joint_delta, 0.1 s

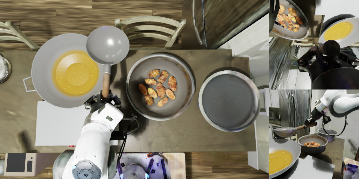R joints -13 -37 24 -142 14 145 2, 506 109 348, 61 2 -79, -2 100 0, 31. Camera 454 -13 1011, 10 1 -99, -1 -100 -1

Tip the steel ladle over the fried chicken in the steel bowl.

R411402602448464495682469
